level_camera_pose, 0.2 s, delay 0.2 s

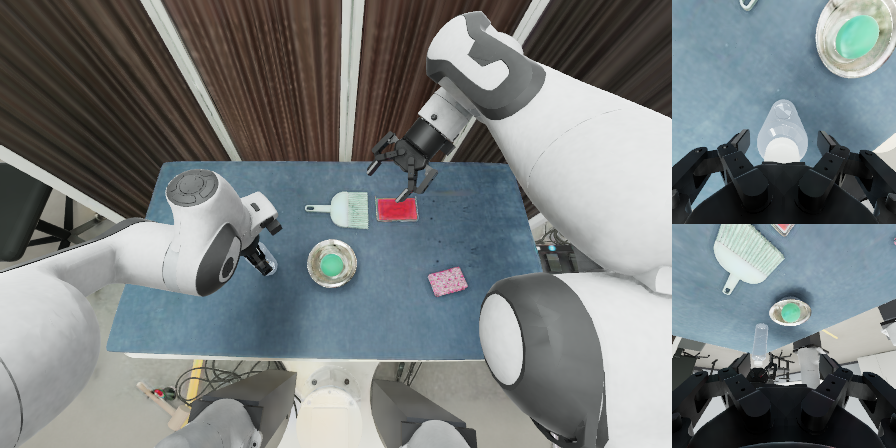R 106 554 324, -58 65 -49, 64 0 -77, 85. L -200 665 197, 0 100 0, 64 0 -77, 83. Camera 800, 0 92 38, 100 1 0
R527638331442565451564500423085 L450666299500600500564500423083

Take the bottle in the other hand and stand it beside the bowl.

R527639330441565451564500423085 L451645300501600500564499423085
